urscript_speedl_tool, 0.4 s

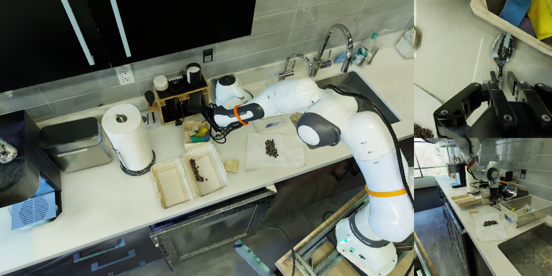R 80 1154 817, 1 100 0, -53 1 85, 24. Camera 1188, 0 83 56, 100 0 0

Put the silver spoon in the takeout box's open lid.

speedl(in_tool([0.001, -0.003, 0.025, 0.00, 0.00, 0.00]), a=5)
rq_move(186)
